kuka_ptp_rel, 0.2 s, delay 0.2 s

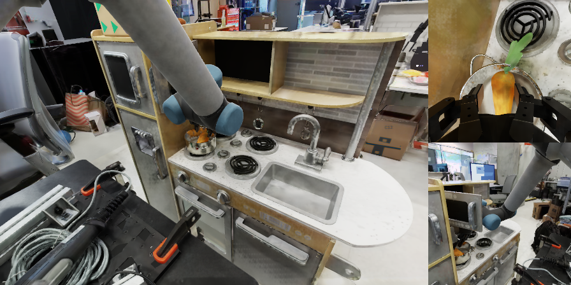R joints -185 -37 94 -161 -65 -18, 721 180 155, 25 40 -88, 32 -89 -31, 43. Camera 195 -331 571, 63 55 -54, 63 -78 -5

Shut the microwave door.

PTP_REL {A1 -0.03, A2 -1.12, A3 0.20, A4 0.92, A5 0.01, A6 -0.03}
GRIP(43.5)
